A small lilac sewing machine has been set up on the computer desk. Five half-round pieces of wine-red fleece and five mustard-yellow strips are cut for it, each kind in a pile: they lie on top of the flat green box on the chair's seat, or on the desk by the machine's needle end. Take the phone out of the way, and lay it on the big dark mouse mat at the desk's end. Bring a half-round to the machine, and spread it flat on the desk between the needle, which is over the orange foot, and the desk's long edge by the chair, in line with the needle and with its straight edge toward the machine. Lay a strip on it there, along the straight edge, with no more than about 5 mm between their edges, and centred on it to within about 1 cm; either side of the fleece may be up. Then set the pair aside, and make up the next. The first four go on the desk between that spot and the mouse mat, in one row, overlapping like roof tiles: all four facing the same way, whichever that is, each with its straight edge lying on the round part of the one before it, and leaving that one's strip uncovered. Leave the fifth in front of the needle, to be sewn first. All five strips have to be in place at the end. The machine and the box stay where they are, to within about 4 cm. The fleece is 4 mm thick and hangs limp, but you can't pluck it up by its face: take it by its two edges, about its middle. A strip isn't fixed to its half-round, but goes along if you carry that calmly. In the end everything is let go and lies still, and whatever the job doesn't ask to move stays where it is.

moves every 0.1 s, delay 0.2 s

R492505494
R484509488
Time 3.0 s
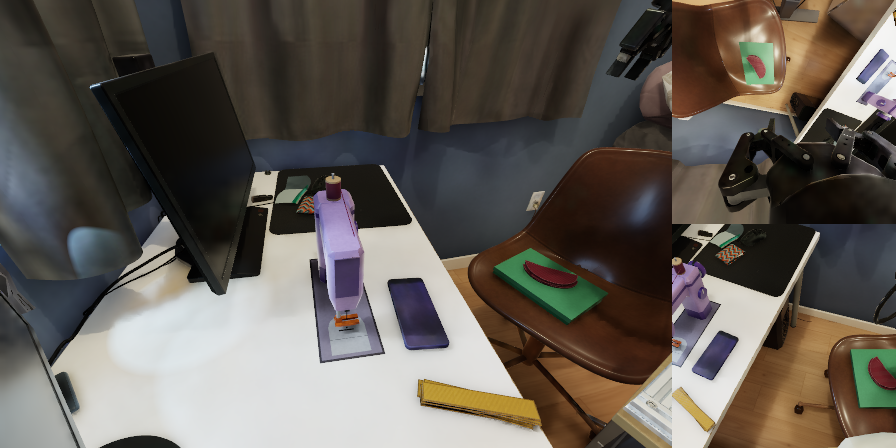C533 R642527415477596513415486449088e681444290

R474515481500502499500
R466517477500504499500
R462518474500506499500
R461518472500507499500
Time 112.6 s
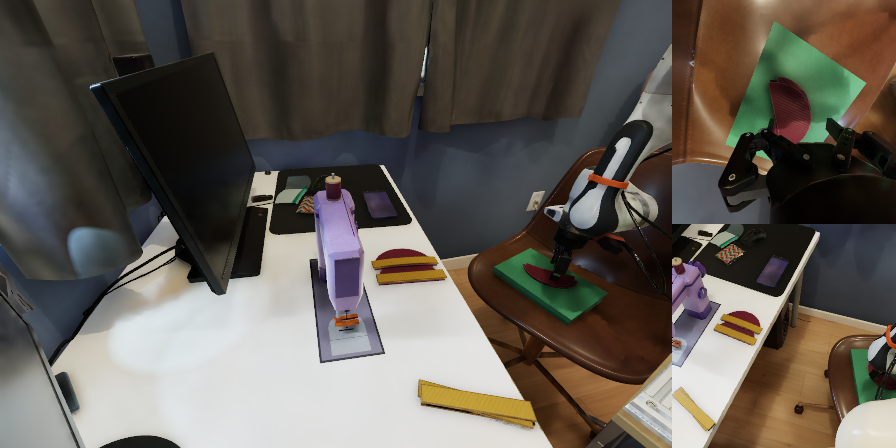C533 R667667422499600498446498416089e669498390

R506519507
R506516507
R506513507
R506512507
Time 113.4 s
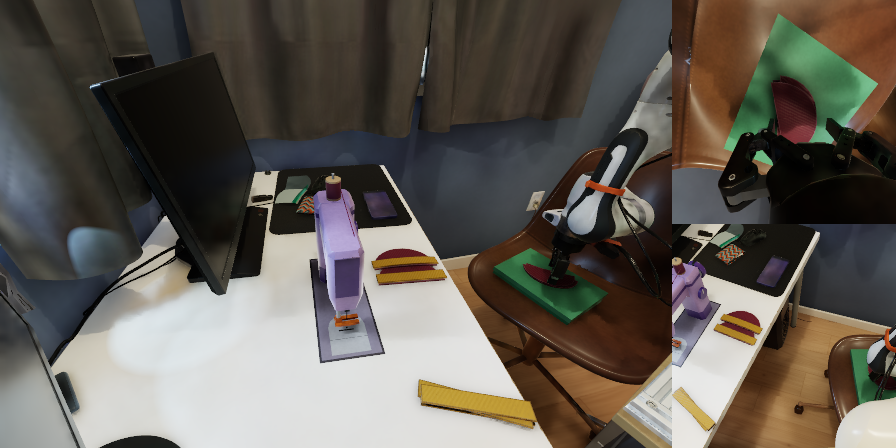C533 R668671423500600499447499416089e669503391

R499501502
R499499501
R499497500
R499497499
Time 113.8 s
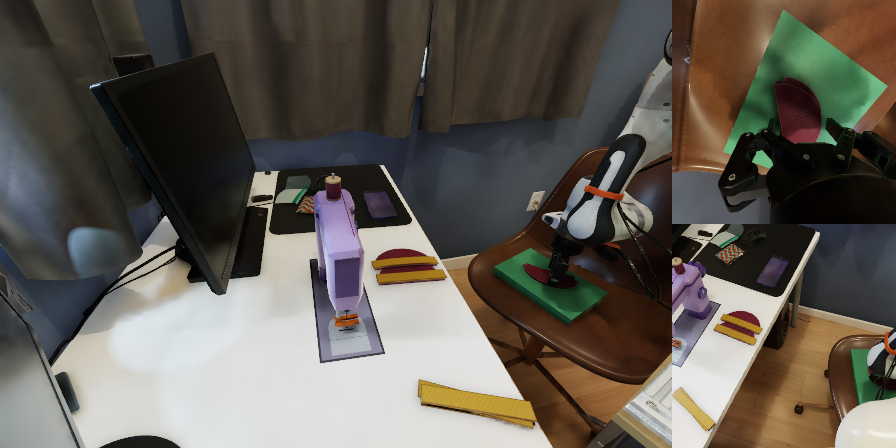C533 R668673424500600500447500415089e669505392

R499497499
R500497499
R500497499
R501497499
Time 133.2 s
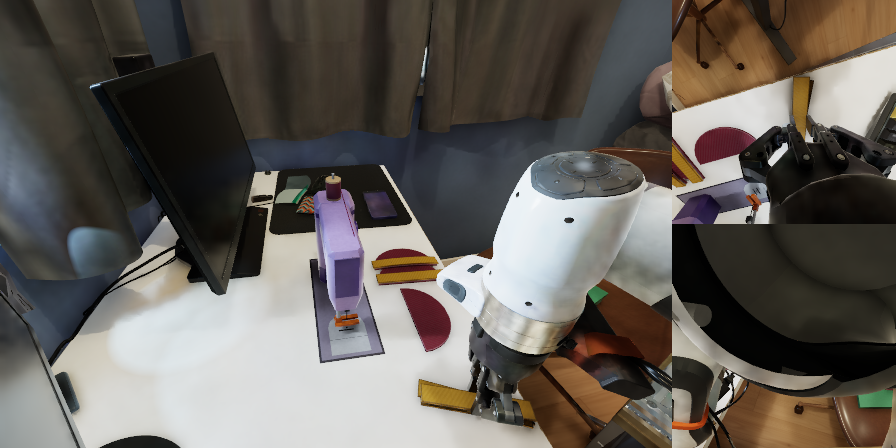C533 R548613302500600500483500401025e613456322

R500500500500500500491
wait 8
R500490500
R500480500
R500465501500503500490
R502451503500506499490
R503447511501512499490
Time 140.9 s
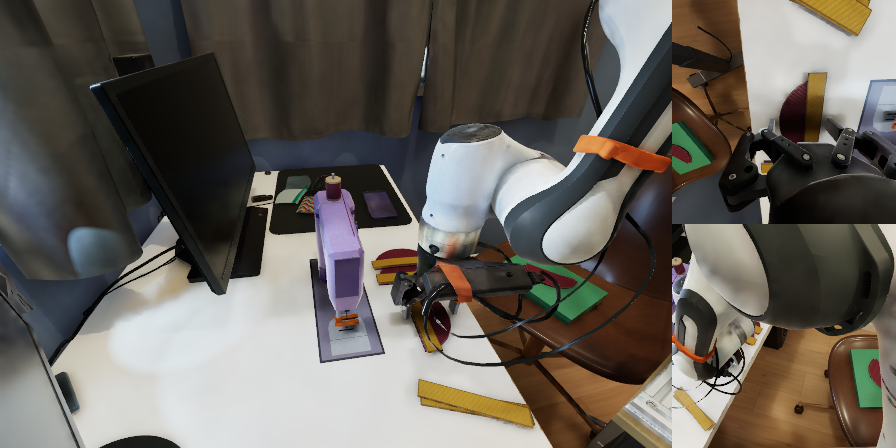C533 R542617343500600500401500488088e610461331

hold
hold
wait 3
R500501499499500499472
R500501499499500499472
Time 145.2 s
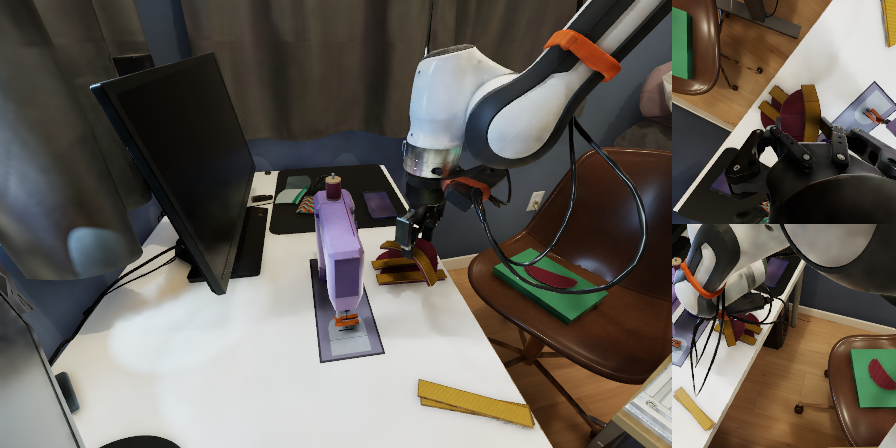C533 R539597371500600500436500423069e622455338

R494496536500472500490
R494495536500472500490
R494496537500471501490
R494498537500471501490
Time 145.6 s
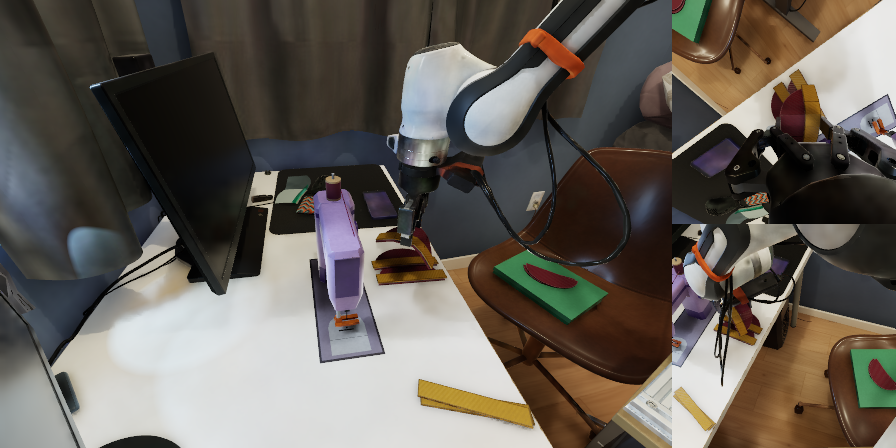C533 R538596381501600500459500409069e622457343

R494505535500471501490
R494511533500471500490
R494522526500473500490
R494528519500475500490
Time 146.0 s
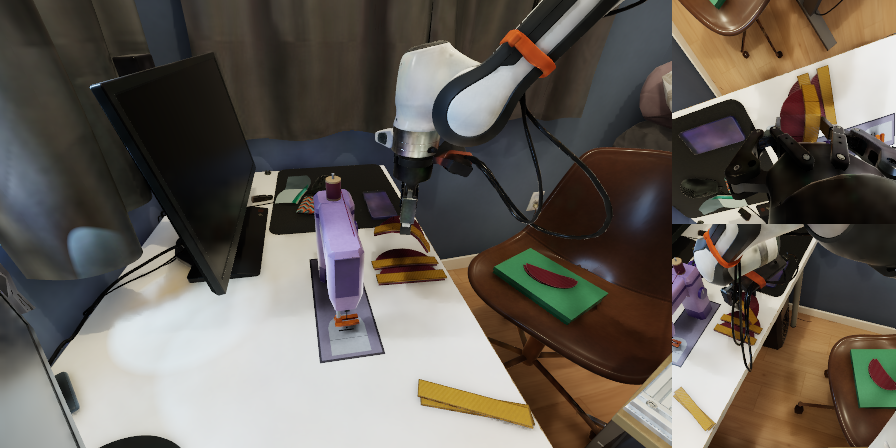C533 R537598392501600500489500401069e621462349

R494524511500482501490
R493522507500488502490
R492518505500493503490
R492515505501495504490
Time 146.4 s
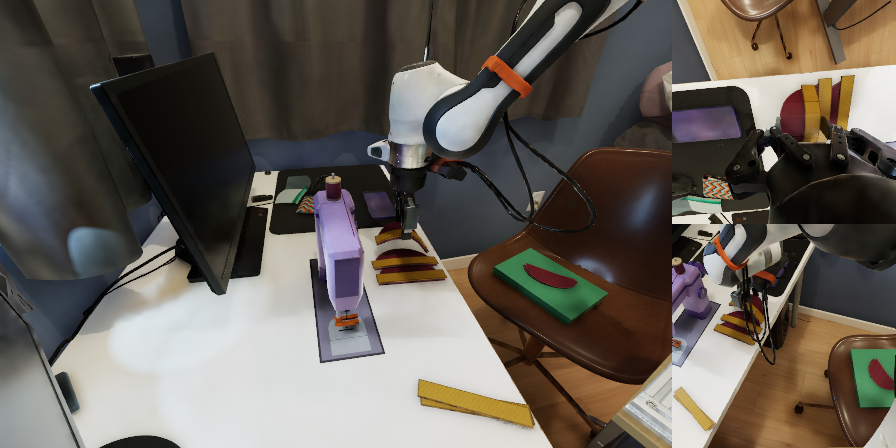C533 R537605394503600499504499400069e618466353

R493513506501496504490
R493509506501497504490
R494507507501497504490
R494506508502497504490
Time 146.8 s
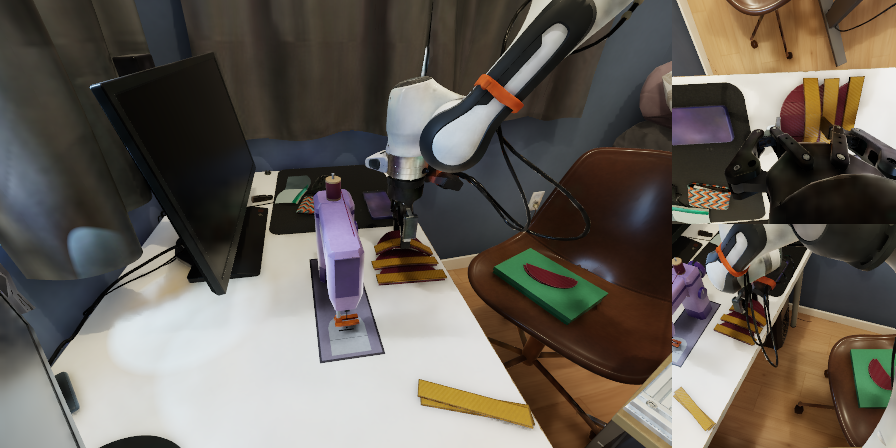C533 R537611394503600498507498400069e616470355

R495506508502497503490
R495506507502498503490
R495506507502498503490
R495504508502498504490
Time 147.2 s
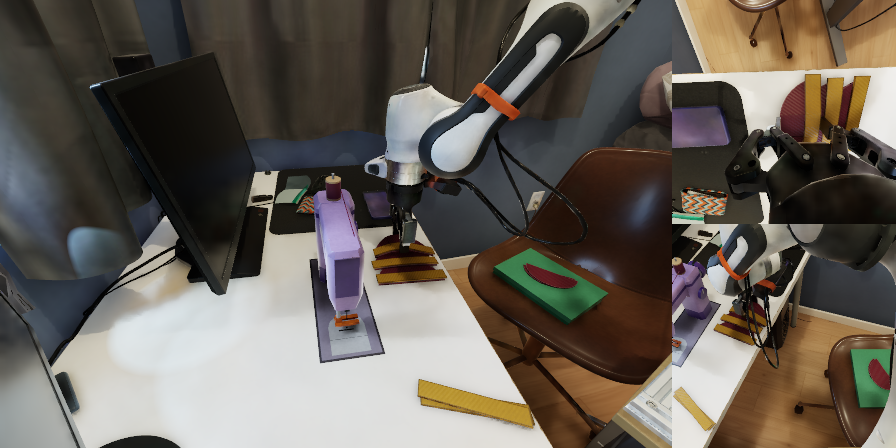C533 R537613394503600498507498400069e615471356

R495501508502498504490
R495499508502498503490
R495497508502498503490
R496497508503498503490
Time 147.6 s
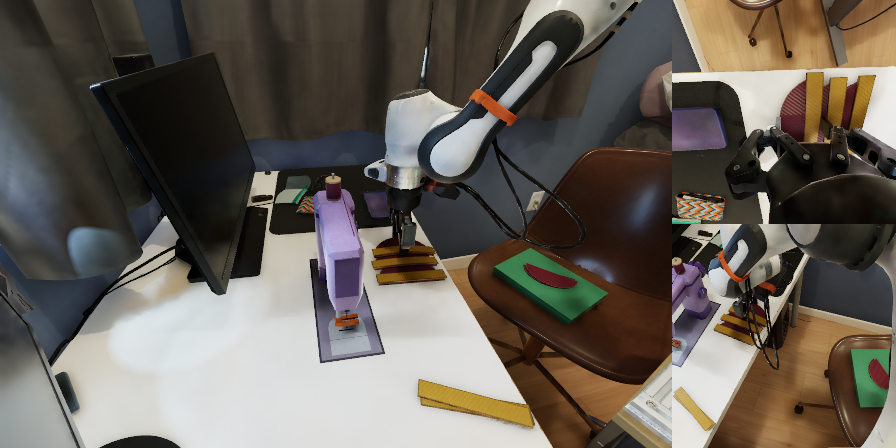C533 R537615394503600498507498400069e615473357

R496497507502498503490
R497498506502499503490
R499498503
hold
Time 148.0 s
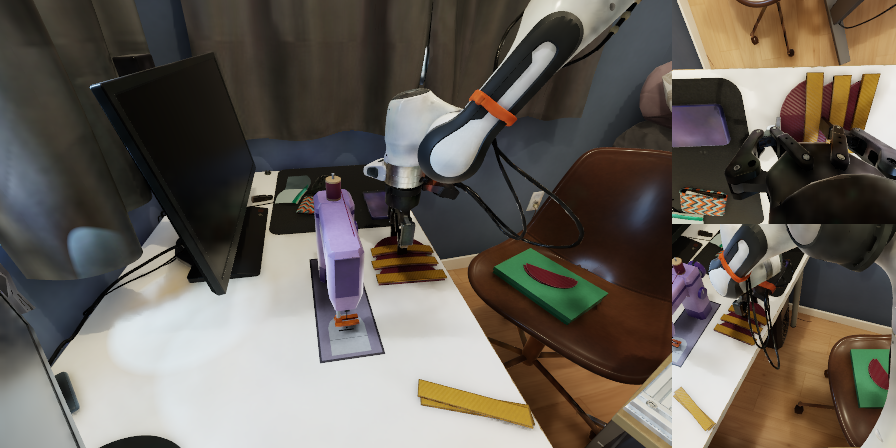C533 R535615395501600499508499400069e615473357

hold
R502500497
R502500497
R502500497
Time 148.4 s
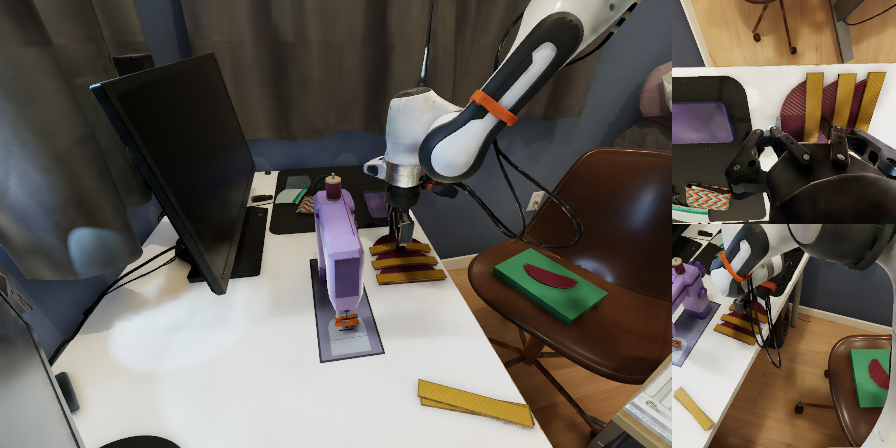C533 R535614396500600500508500400069e615473358

R502499498
R501499499
R501498499
R501498499
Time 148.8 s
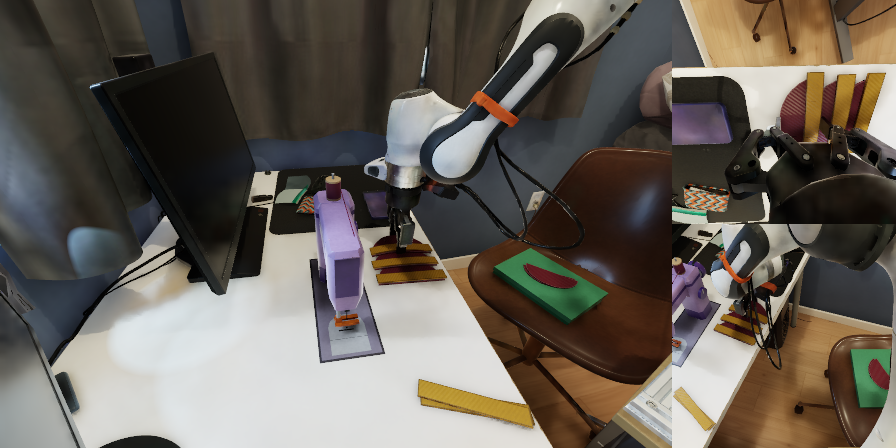C533 R535615396500600500509500400069e615473358

R501498499
R501498499
R500498499
R500498500
R500498500
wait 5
R501499500500500499520
R500499500500500499520
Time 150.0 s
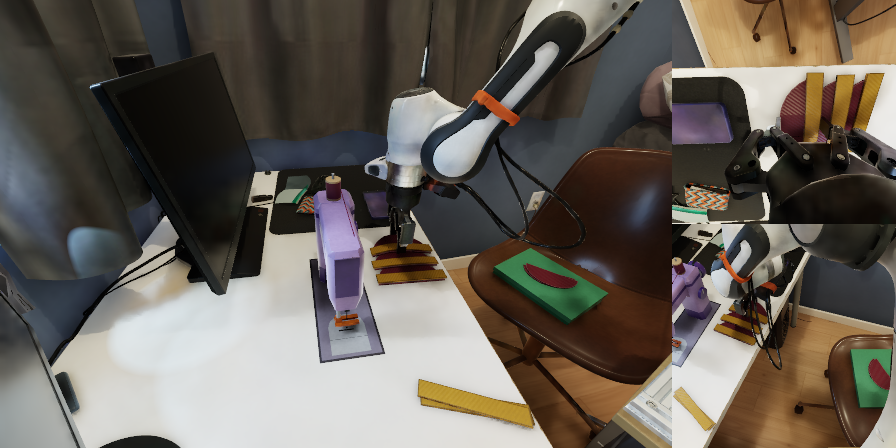C533 R535614396500600500509500400069e616472357

R501488500500500499519
R501477500500500499509
R511466501
R522460502
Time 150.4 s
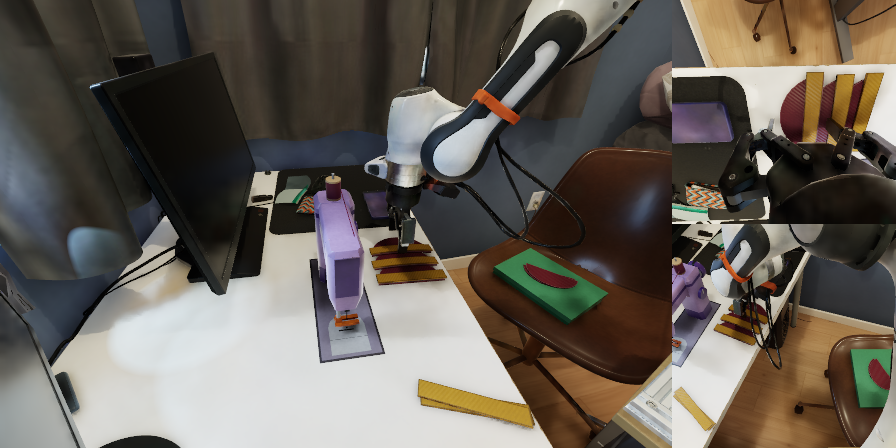C533 R535613396499600501509501400089e617471357

R536466503499502499500
R546475503498503499500
R552486502498505499500
R552493502498506500500
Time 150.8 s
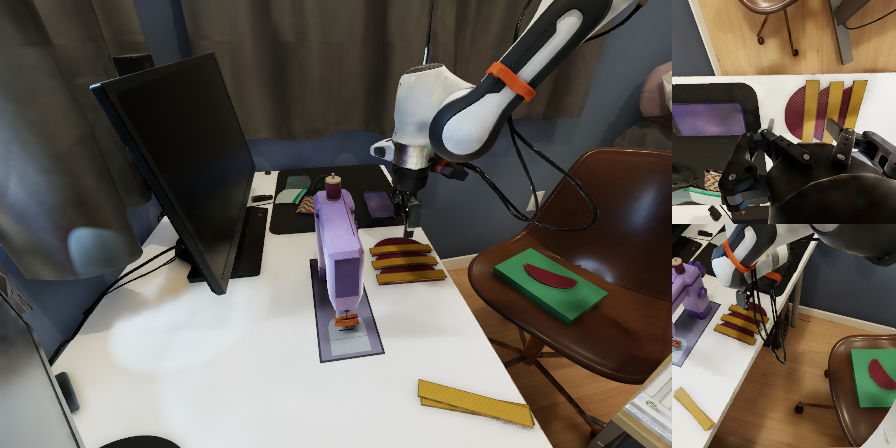C533 R541603399500600502508502400089e622464354

R549497502498507501500
R547498503499508502500
R546500505499508502500
R546501506500508502500
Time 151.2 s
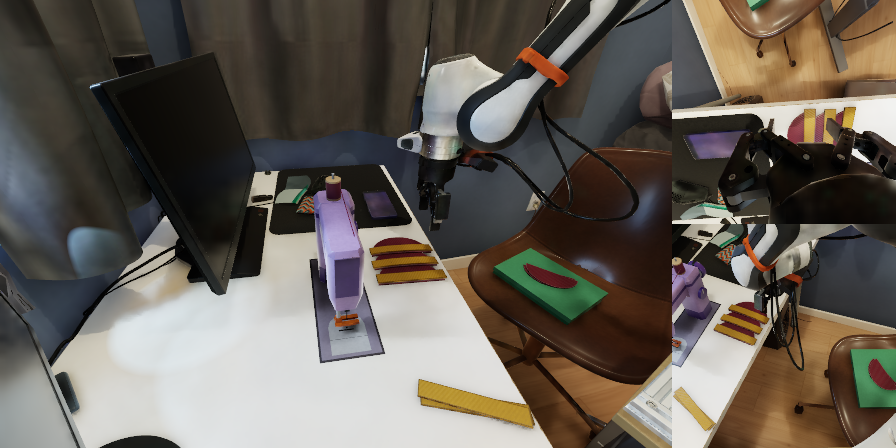C533 R559602401502600500501500400089e630458353

R545504508500508502500
R545507508500508502500
R543510508500508502500
R542512509500508502500
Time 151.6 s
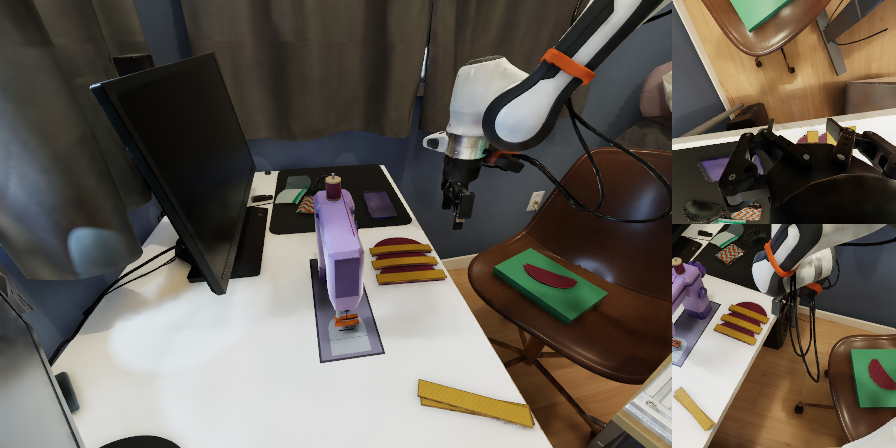C533 R574604403502600500494500400089e635455352

R541515509500508502500
R540517510500508502500
R539519510501508502500
R538521510501509502500
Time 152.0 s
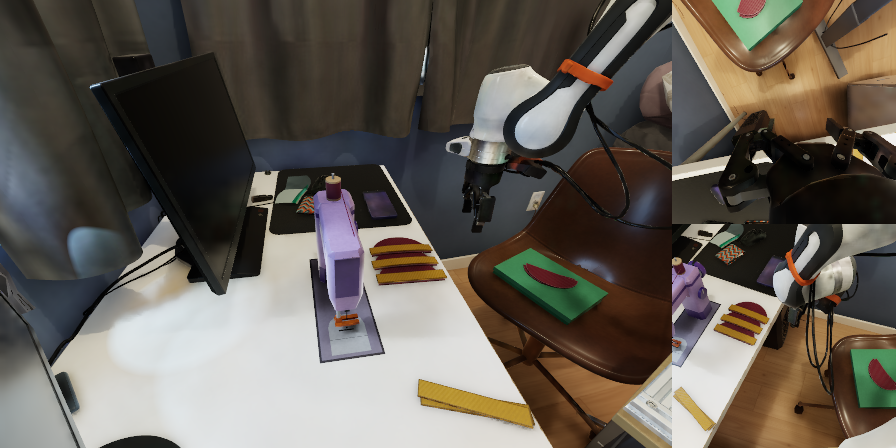C533 R586608405502600499487500401089e638455353

R537525510501508502500
R536528511500508502500
R536530513500508501500
R536532514500508501500
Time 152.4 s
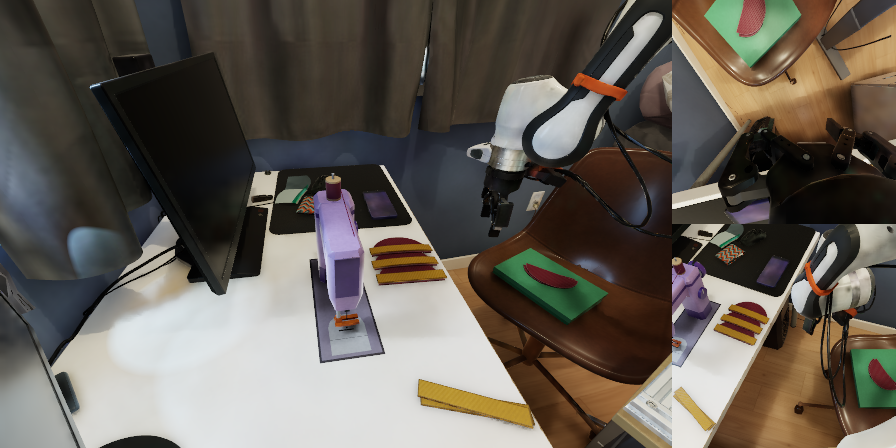C533 R599613407501600500479500402089e640456356

R536532514501508501500
R536533514501508501500
R536533514501507501500
R537533515501507501500
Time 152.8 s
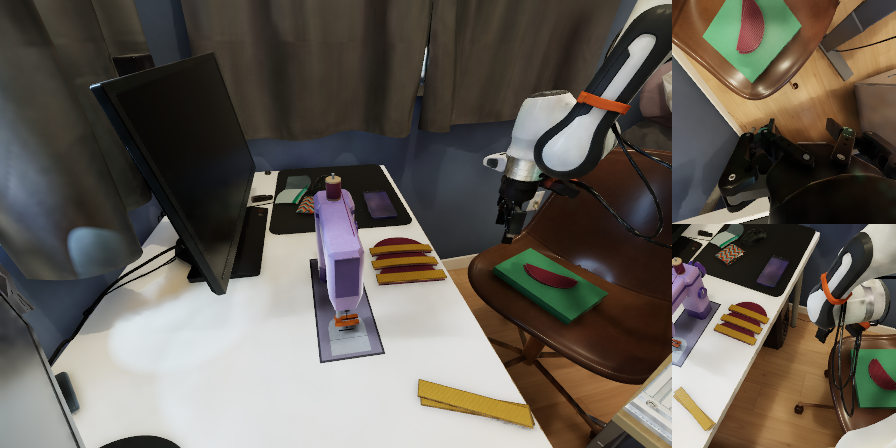C533 R611621409501600499471500404089e642459361

R538533515501507501500
R539534516501507501500
R539534516501508501500
R539534517501508500500
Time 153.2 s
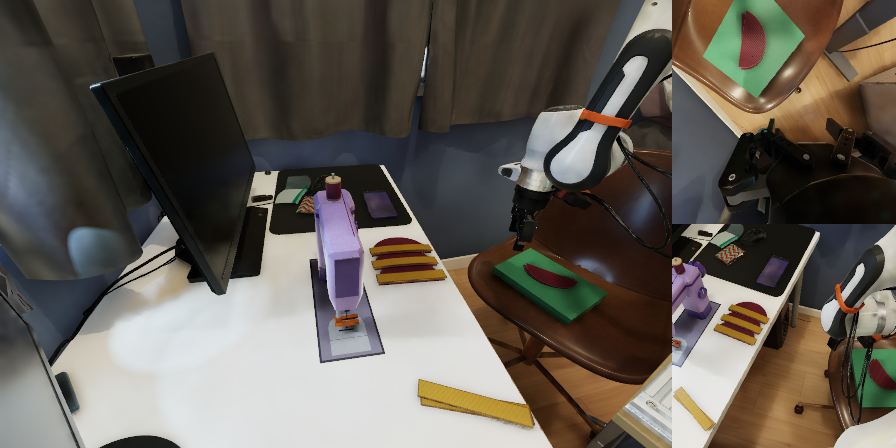C533 R622628411500600499465499406089e645464368

R538535518501507500500
R538535520501507500500
R538536520502507500500
R540537521502507500500
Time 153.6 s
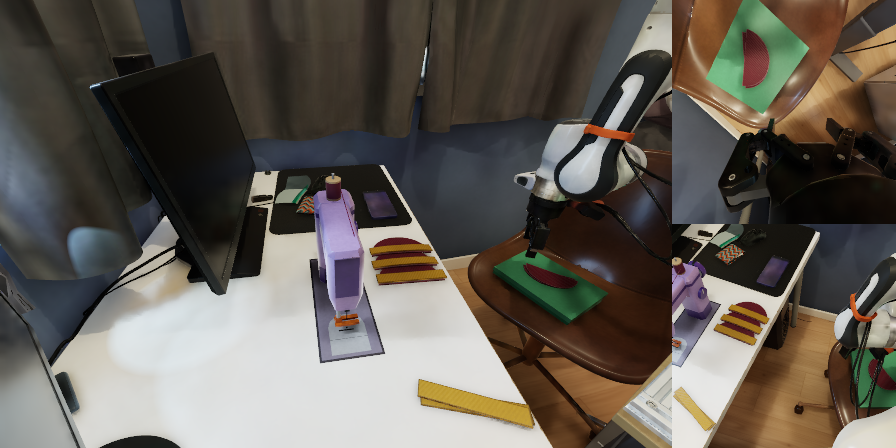C533 R636637413500600498457499410089e650470375

R541537520502507500500
R541538520501507500500
R541538521501507500500
R542538521502507500500
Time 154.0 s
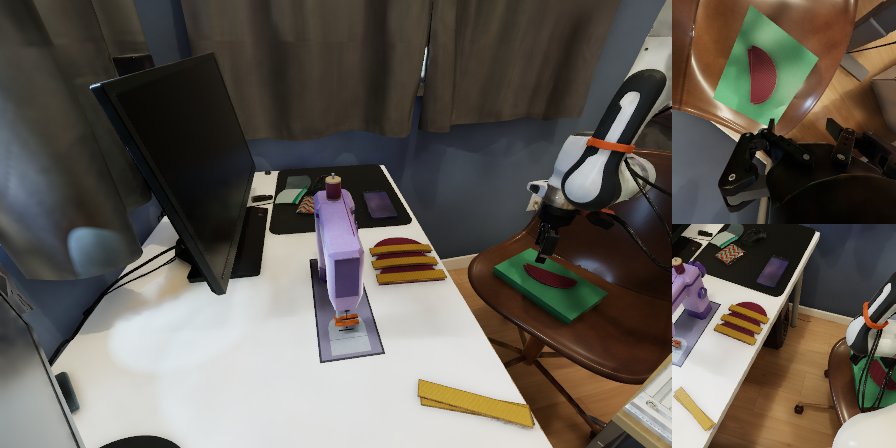C533 R646643415500600498451499413089e655476380

R541539521502507500500
R541540519502507499500
R538543518502506499500
R534544517502504499500
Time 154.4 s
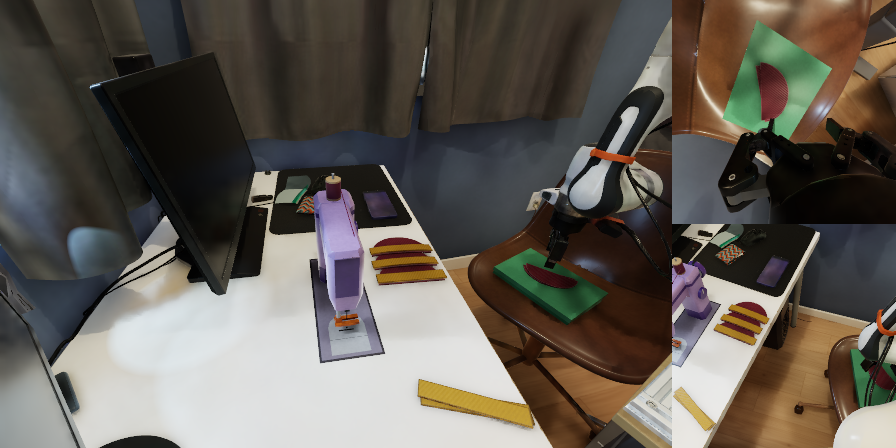C533 R659652419500600499443498418089e662484385

R525538516502503500500
R518537514
R513535513
R509533512
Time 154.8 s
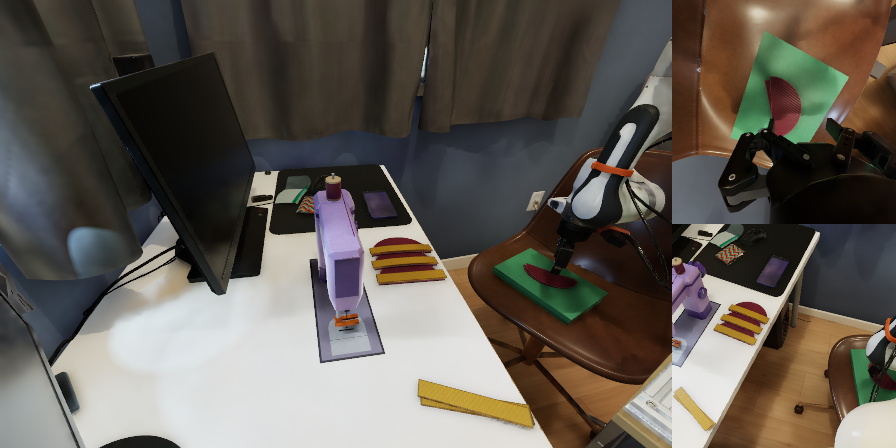C533 R666661420499600499440499420089e667492388

R507531511
R507526510
R506523510
R506521509
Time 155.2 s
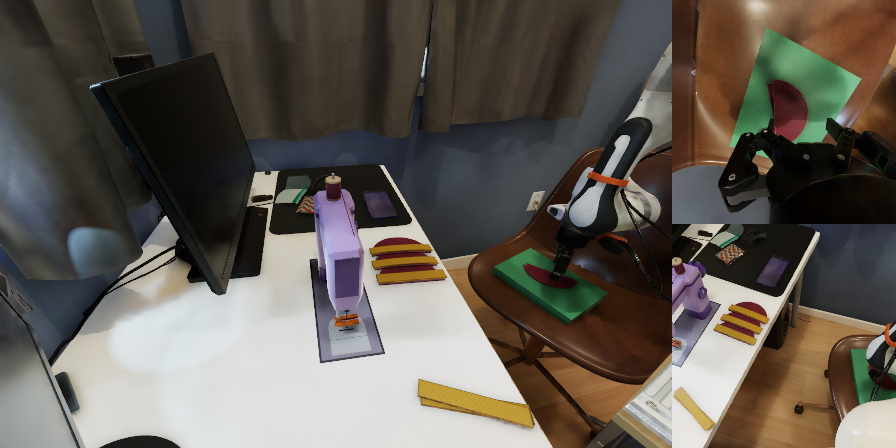C533 R667666421499600499440498420089e668497390

R506520509
R506521508
R506521508
R506519508
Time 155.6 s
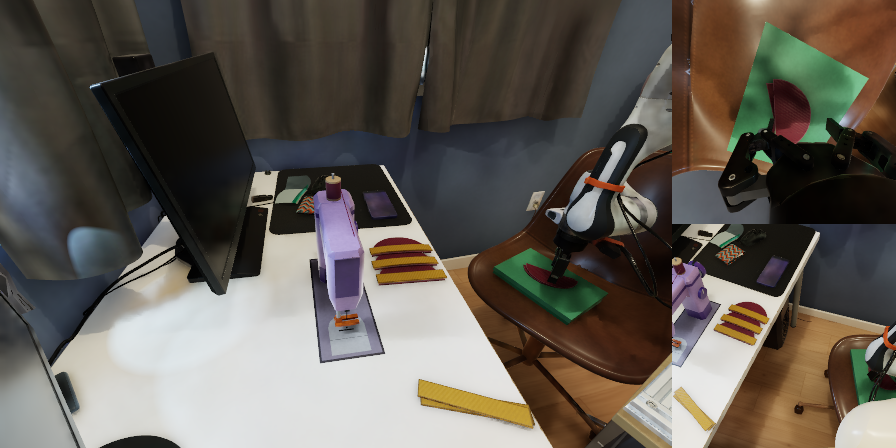C533 R667669421499600499440498420089e668500391

R506516508
R506514508
R506512507
R506511507
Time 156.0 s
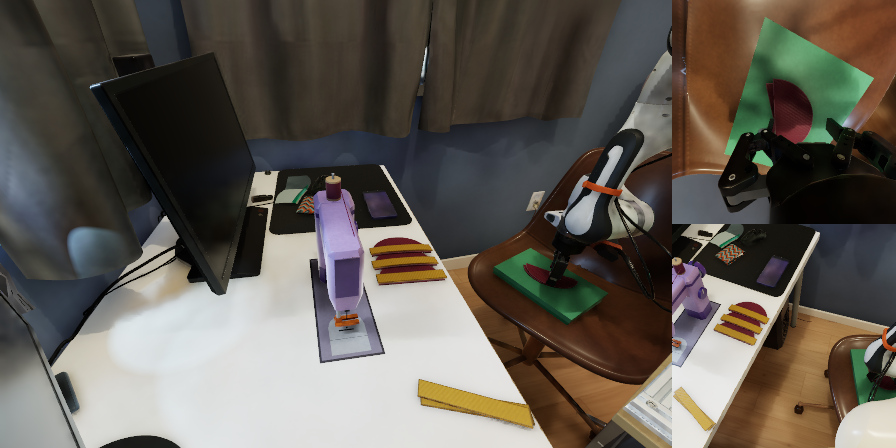C533 R667671421499600499440498420089e668503391

R505510505
R504507504
R502504502
hold
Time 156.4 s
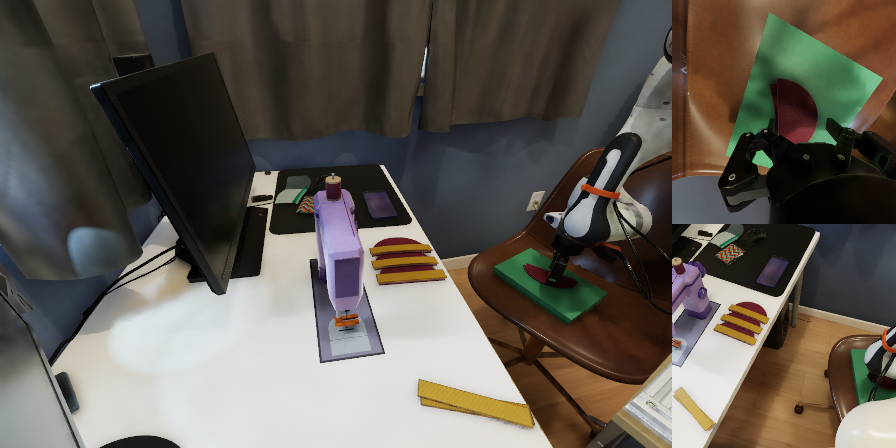C533 R668673423499600500440500420089e669505392

hold
R500498500
R500498499
R500498499
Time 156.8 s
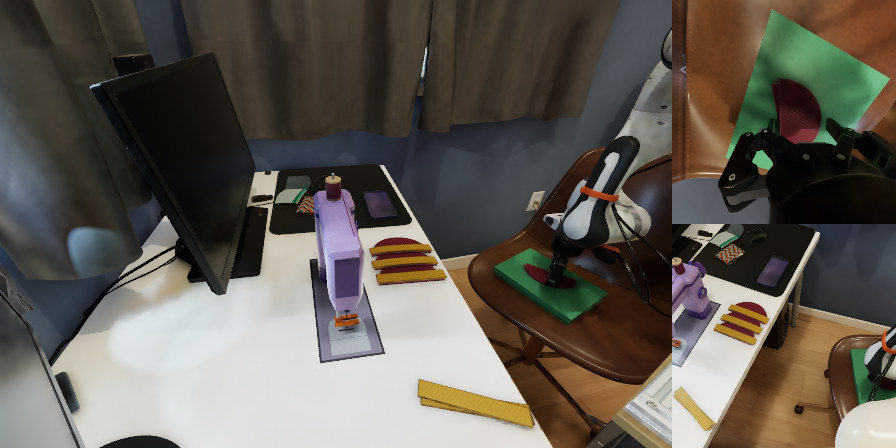C533 R668674424499600501440500420089e669506392

R500498499
R500498499
R500498499
R500498499
R500498499
R500498499
R500498499
R500498499
R500498499
R500498499
R500498499
R500498498
R499499498
R499499498
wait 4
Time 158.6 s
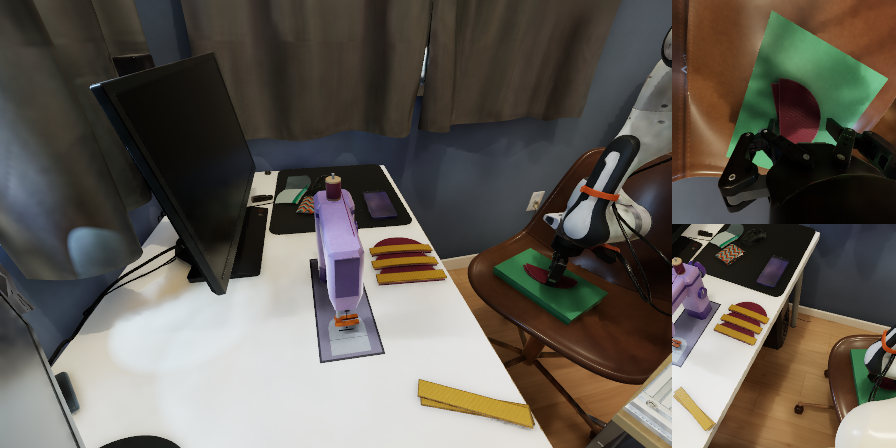C533 R668673423500600500440500420089e668505392

hold
R500500500499501500472
R500500500499501500472
R500500500499501500475
R500501500499501500486
R500501500499501500492
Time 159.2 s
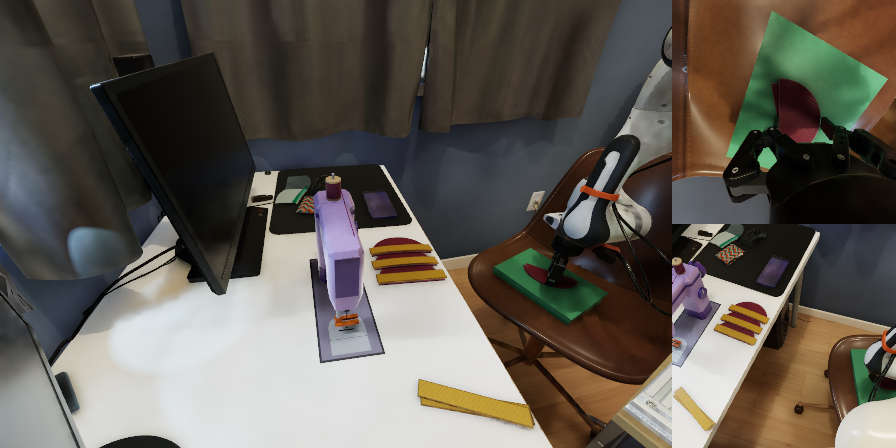C533 R668673423500600500440500420069e668505392

R500501500499501500492
R500501500499501500492
hold
hold
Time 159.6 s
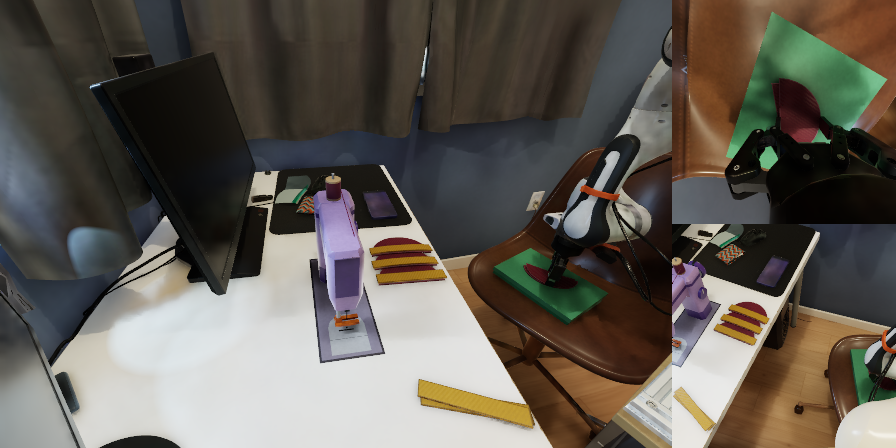C533 R668673423500600500440500420069e668505392

hold
hold
hold
hold
hold
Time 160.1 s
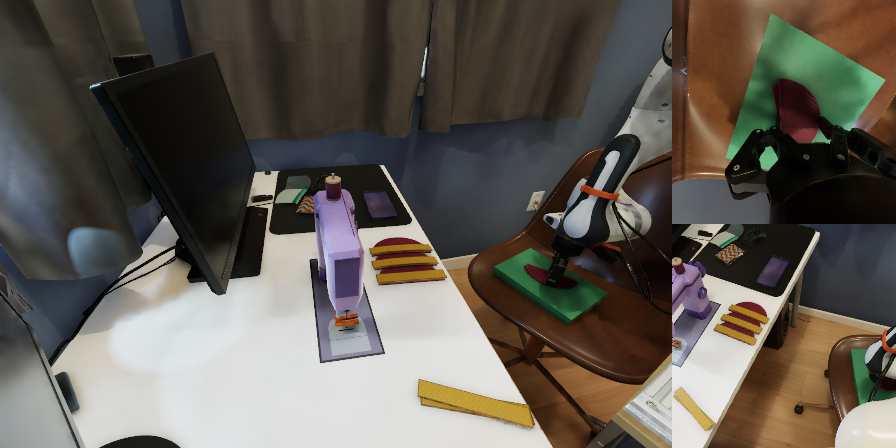C533 R668673423500600499440499420069e668505392

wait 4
R499491500
R499480500
R498462498501499500490
R497446495500498500490
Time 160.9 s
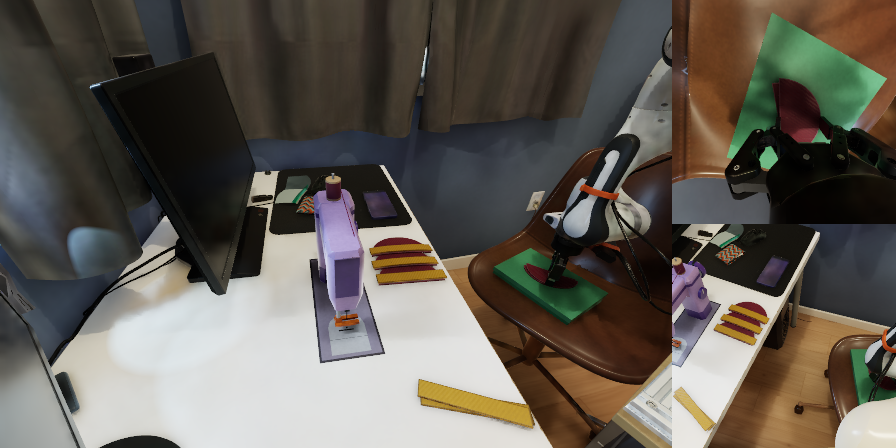C533 R668673424500600500440500420069e668503391

R487432485499493500490
R477424477499488500490
R463426466499481500490
R470445468499484499490
